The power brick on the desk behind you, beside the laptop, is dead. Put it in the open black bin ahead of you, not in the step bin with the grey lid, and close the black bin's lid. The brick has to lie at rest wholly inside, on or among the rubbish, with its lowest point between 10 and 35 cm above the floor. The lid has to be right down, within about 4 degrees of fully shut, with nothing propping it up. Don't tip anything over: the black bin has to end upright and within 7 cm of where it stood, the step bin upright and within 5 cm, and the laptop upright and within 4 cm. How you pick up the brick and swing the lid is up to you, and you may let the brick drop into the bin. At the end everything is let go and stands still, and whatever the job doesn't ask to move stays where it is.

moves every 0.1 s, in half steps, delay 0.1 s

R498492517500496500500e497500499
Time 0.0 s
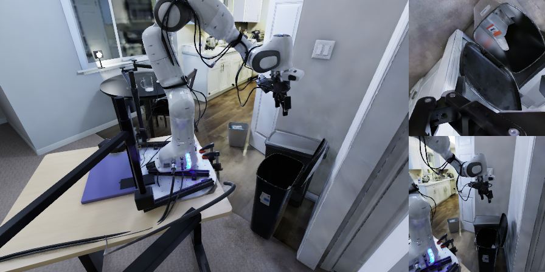C532 R594603473521598504493497600088e469499459

R493472567502484499500e489500502
R476440634503466501500e475502501
R445410699504450500500e462504499
R402388740505438501500e454506492
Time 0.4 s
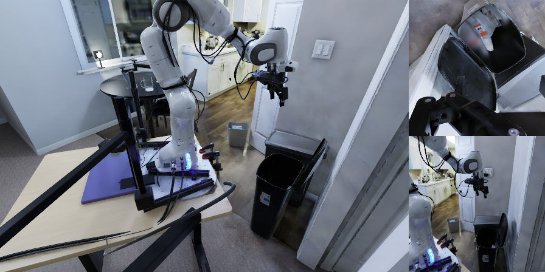C532 R590595494520597509473497596088e466499459

R340374765505426501500e446508483
R391424654502456503500e470506488
R347418647501450502500e467508480
R254398678501414502500e461512469
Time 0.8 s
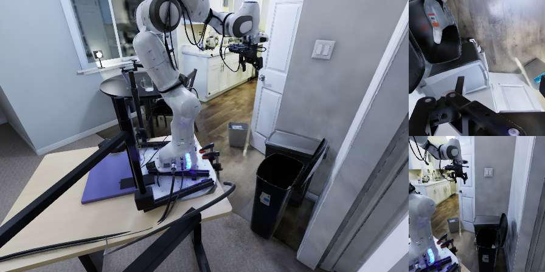C532 R563573538514597519434495575088e456501455

R280406654503442501500e461512469
R251408585499442498500e456516456
R181422561497402502500e472516452
R219428558497436502500e480512461
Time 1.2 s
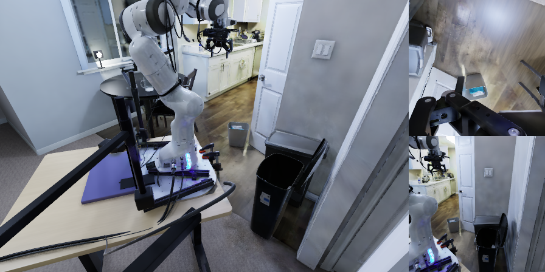C532 R510554567501597524403494525088e449504448

R218426477496440493500e470524441
R180452420490400499500e488522440
R227456437492436498500e496516454
R264460374497442490500e487530431
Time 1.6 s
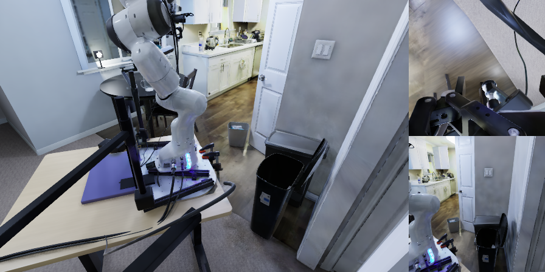C532 R439540561492598517406498467088e445508437

R262488322487408494500e504524440
R303486358490444492500e510516457
R354486333499454487500e505530437
R373512315486430492500e513522455
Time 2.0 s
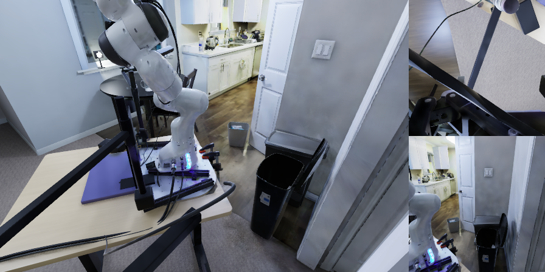C532 R395535528493599509432502427088e445514422

R354510270489432485500e524522449
R412506310501452486500e518530443
R471508406496474493500e507514477
R493504488493492500500e498494508
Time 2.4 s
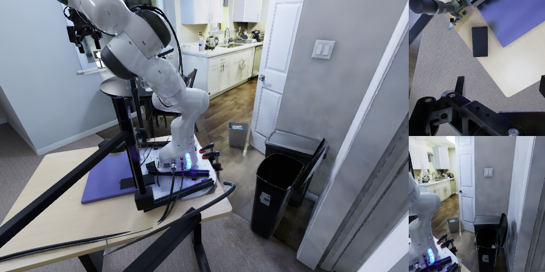C532 R373538488500600503469502405088e449519412

R499498505
hold
R498500497
hold
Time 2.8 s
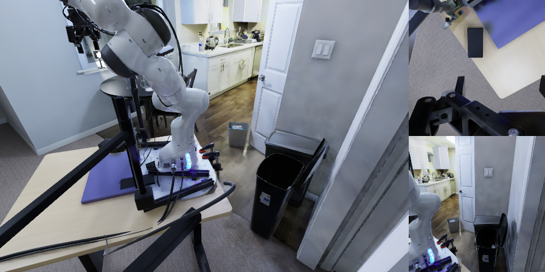C532 R372538488500600500471500404088e449518413

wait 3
R492508502e497502499
R475534512500498500500e488504503
R450574525499496498500e475506505
R433616537498496497500e464510510
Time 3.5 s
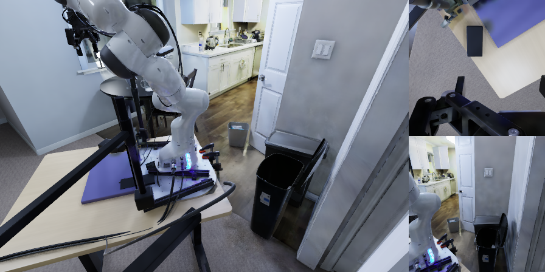C532 R369543489500600500472500404088e447519413

R426646543498496497500e456512512
R427668542498496497500e452514514
R436690537e452516514
R451702531498498497500e452518517
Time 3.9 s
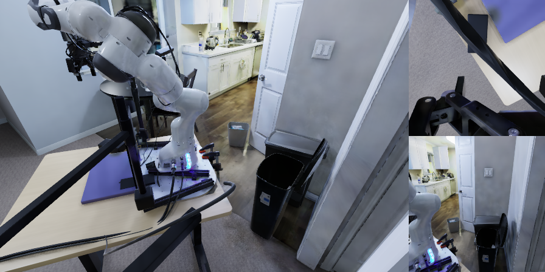C532 R355575497503600498474499403088e438522416

R471708526e455518517
R489702518498500497500e457516521
R508690509e463514519
R521670500501500497500e469512518
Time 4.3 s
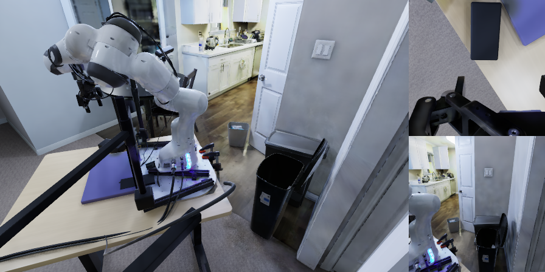C532 R351618501507600496474498404088e428526419

R530644496502500496500e474512515
R532614491501500497500e480508514
R524580493502500499500e486504513
R516542495e493500508
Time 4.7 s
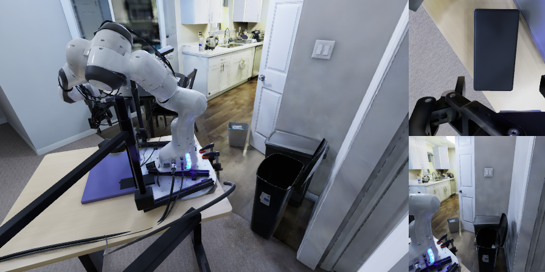C532 R357647501510599497473500404088e423529422

R502514496e499498505
hold
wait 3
R506528494
R511558491499502498500
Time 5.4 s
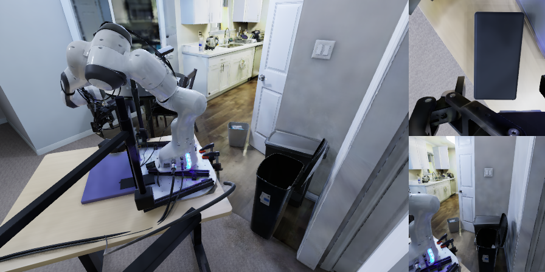C532 R358651500510599497473500404088e421529423

R510550497
R503542501
R500536496
R505546497
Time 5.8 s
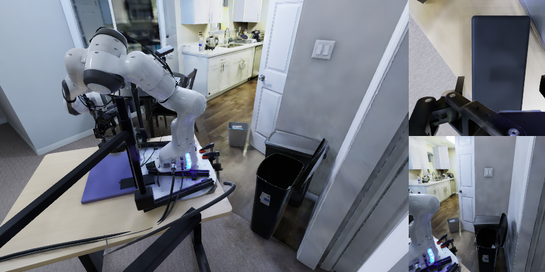C532 R360661498510599497472500404088e418532423

R504528502
R500520500
R499520498
R501526502
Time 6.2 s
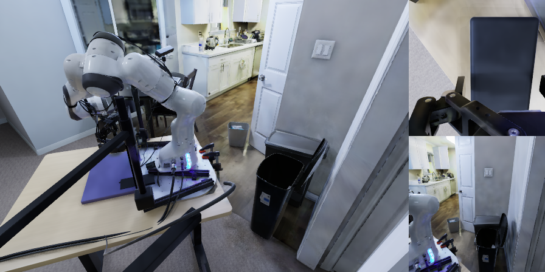C532 R361667498510599497472500404088e416535423

R499520503
R498514501
R500514500
R501516502
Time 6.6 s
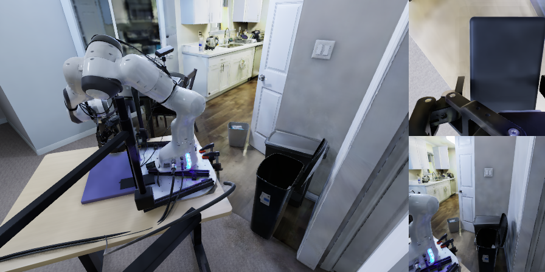C532 R361671498510599497472500404088e414537423

R501518502
R500512500
R498506501500500500460
R498500501500500500460
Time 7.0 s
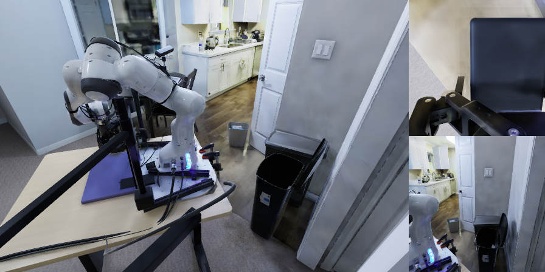C532 R362674498511599497472500404086e413539424

R498500501500500500460
R501500502500500500460
R501500502500500500460
R501500502500500500460
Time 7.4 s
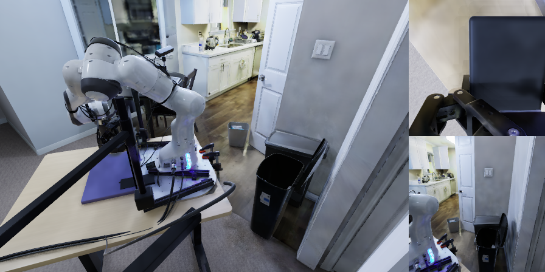C532 R361673498510599497472500404076e413538424

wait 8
R500454500
R500408500
R499374494
R501378490
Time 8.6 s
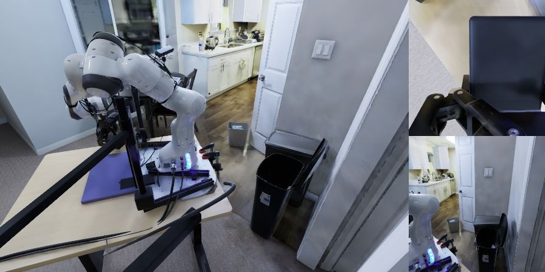C532 R361662499510599497472500404076e418534423

R503390498500488500490
R501388497501476502490
R500384496500474504490
R501386497500474504490
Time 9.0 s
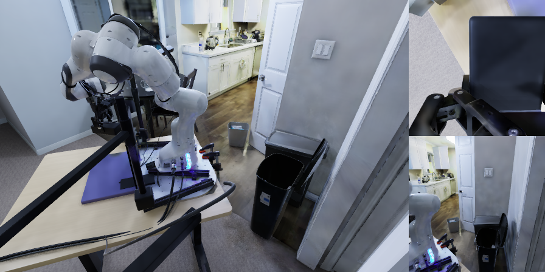C532 R361638499509600498484499401076e430522422

R499388498499476503490
R499388498499476503490
R496386498499474503490
R497388499500474504490
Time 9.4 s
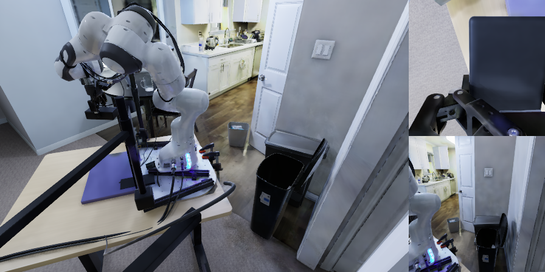C532 R360615499506600499503499400076e442516421

R497388499500476504490
R497388499499476503490
R500388500499474503490
R498388501499472503490
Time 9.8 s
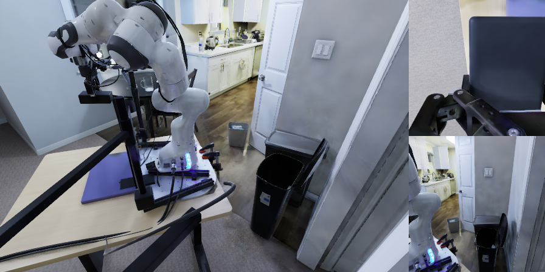C532 R359592498502600500523500403076e449513421

R501388502499480503490
R503388501499486503490
R513390499501498502490
R524392498500508500490
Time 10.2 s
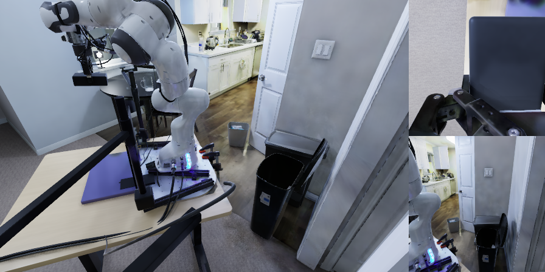C532 R359569498499600500536500407076e453510423

R539396496501510497490
R546398496501510497490
R558404496500510500490
R562408496500510500490
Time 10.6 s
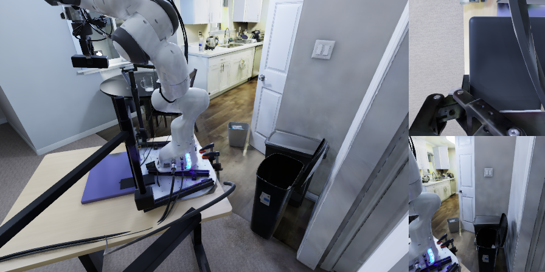C532 R368548497500600500529500404076e455510423

R570414494500510500490
R572416493502508499490
R578420494502508499490
R582422494500508500490
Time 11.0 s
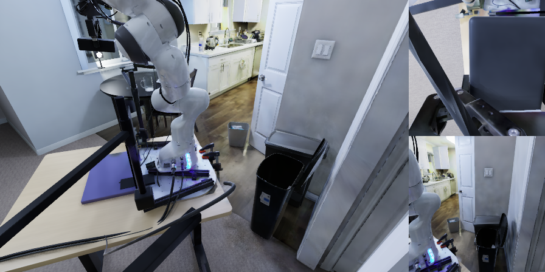C532 R382530496500600500523500403076e459510421

R583426495500508500490
R583430495500508500490
R587432493501508497490
R588434492501508497490
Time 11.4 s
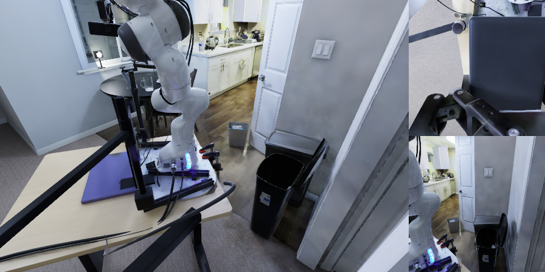C532 R400515494500600500518500402076e462510420

R589434494502508499490
R588436495500508500490
R553462499
R515488505
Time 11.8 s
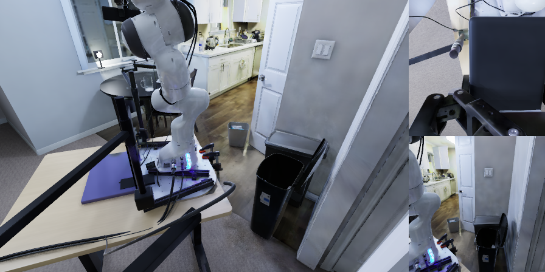C532 R418502491500600500513500401076e465509421

R492504510
R498500508
R503496505
R500496504
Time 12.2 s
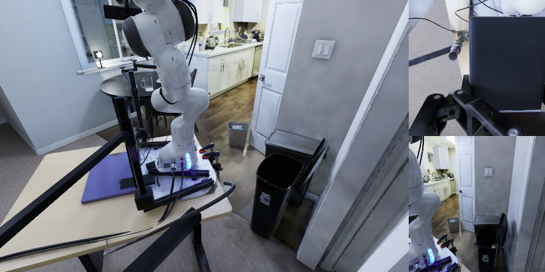C532 R418502492500600499513499401076e465509422

R499498503
R499498503
hold
hold
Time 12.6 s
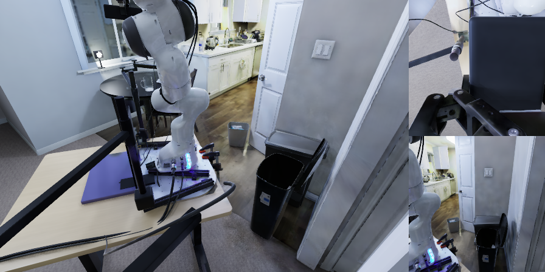C532 R418502492500600500512500401076e465508423

hold
R500502512501502502490e499498503
R501504541499508503490e495494515
R507508584499514505490e489486532
R516516630498522508490e483478554
R531524665497530511490e484476567
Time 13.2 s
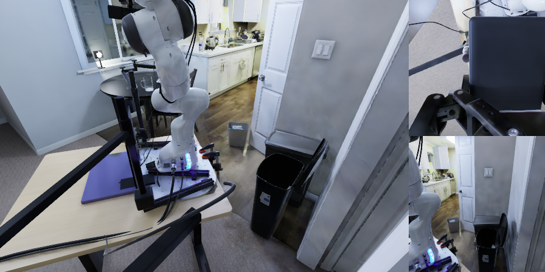C532 R419503505497600500504500400076e464506428

R552536688498536513490e487474581
R581550710499540514490e494476594
R614568723501546513490e505478604
R653590726501552513490e520484613
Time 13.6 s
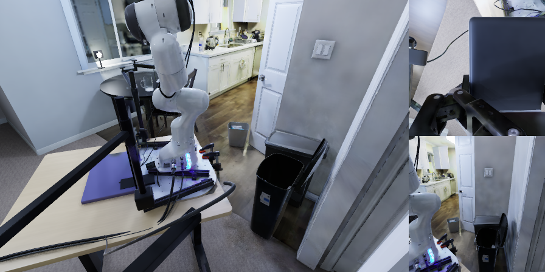C532 R434512547488599501474498403076e462501446

R690612718501556513490e536492618
R732636698500560512490e553500619
R766658666502564511490e571510614
R790678625502566508490e589522601
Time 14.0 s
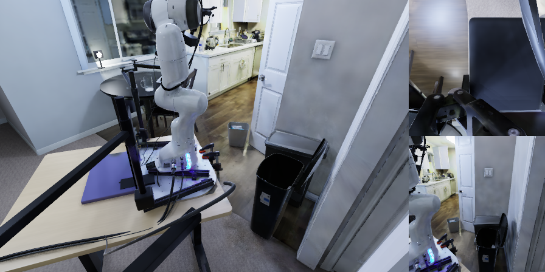C532 R480539592480598508434493425076e471500471

R668604554502536503490e551514551
R676614527502536503490e563522544
R730648505500558504490e591534542
R726648495500544504490e588532539
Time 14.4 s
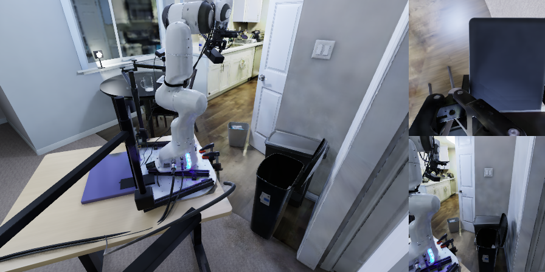C532 R523566606482597516412491453076e485505486

R738694472501540506490e611550544
R703672446499556503490e594550522
R761720375497564499490e618564503
R668658402499534503490e588550500
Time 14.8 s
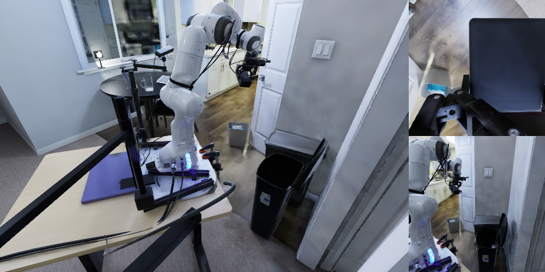C532 R577607595487597522401488492076e507514493

R619634414500530500490e571548491
R609634385497546499490e562546480
R607632375496532498490e562544475
R597656360500528500490e577562465
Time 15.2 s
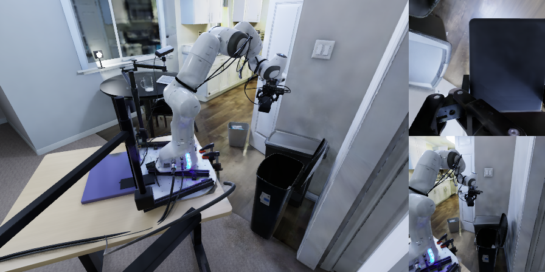C532 R609643569493597523403488522076e525527491

R565624381498538501490e555554470
R574664322496542500490e565568453
R559674311496538500490e570578438
R529622363497530499490e545558450
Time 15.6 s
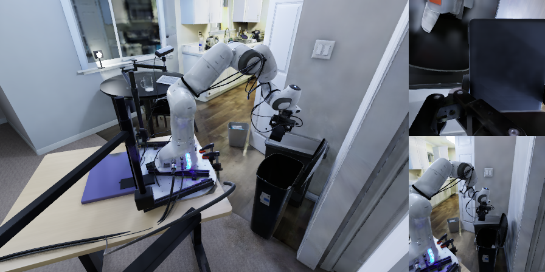C532 R626677534499598522413488549076e540541482

R507574413497522499490e521534469
R497556432498516501490e515524478
R497538455500510500490e511516482
R497508488e503502494
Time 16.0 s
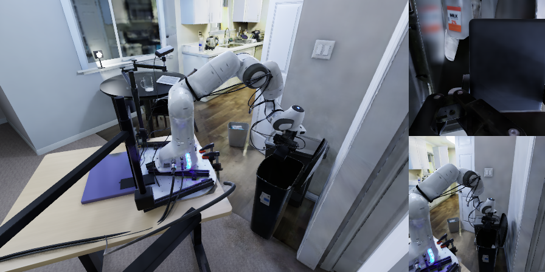C532 R629695514503598520422489562076e547551474

R496488509
R494490506
R494498497
R495498496
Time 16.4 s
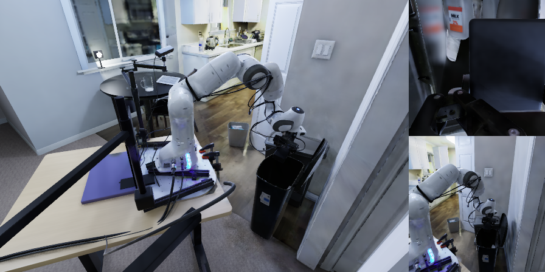C532 R629695514503598520423490562076e548552473

R496496500
R496496500
R497498499
hold
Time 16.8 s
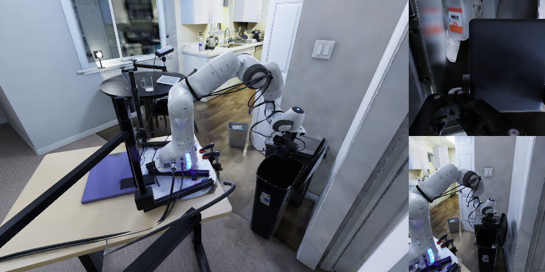C532 R628695513503598520423489562076e548552473

hold
R498530497502500503490
R497560495504500507490
R499576494506500506490
R502572496507500505490
